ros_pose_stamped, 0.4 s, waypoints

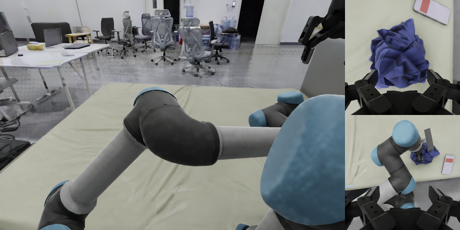R 329 -323 583, 0 0 -100, -12 -99 0, 85. L 391 -437 165, -20 -33 -92, -97 -7 24, 85. Camera -143 6 692, 85 9 -52, 11 -99 0
right_pose: {position: {x: 0.3288, y: -0.3232, z: 0.5829}, orientation: {x: 0.998, y: -0.060, z: 0.001, w: 0.001}}
right_gripper: {position: 0.0848}
left_pose: {position: {x: 0.3905, y: -0.4367, z: 0.1652}, orientation: {x: 0.731, y: -0.653, z: 0.036, w: 0.194}}
left_gripper: {position: 0.0847}

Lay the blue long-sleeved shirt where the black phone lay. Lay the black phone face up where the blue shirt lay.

right_pose: {position: {x: 0.3286, y: -0.3232, z: 0.5831}, orientation: {x: 0.998, y: -0.061, z: 0.002, w: 0.001}}
right_gripper: {position: 0.0850}
left_pose: {position: {x: 0.3934, y: -0.4331, z: 0.1968}, orientation: {x: 0.731, y: -0.652, z: 0.038, w: 0.195}}
left_gripper: {position: 0.0848}
